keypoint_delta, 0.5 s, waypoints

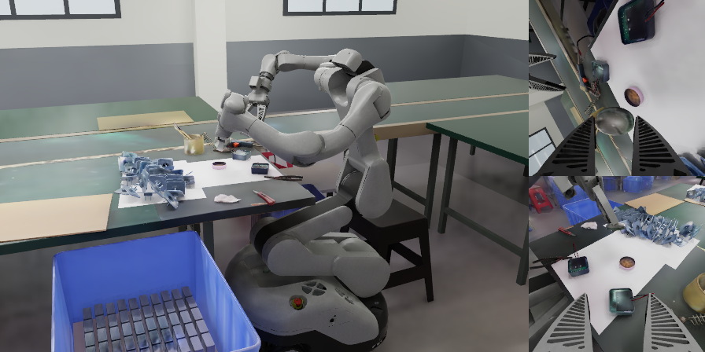R -71 537 2135, -30 70 -64, -91 0 42, 96. L -167 542 1897, -21 61 76, -25 72 -65, 65. Camera 682, 0 34 94, 100 0 0

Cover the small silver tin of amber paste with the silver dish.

R500501500505499498497499502 L531509578433490433471582437
